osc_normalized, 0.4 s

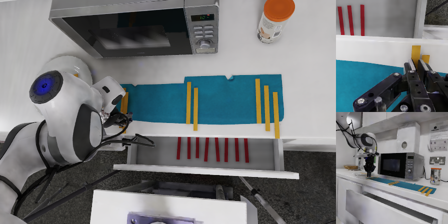R 400 92 36, -3 -3 -100, -5 100 -3, 11. Camera 293 -198 714, 20 21 -96, 5 -98 -20

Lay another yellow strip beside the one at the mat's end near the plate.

[-0.008, -0.009, -0.057, 0.003, 0.003, 0.005, 1.00]
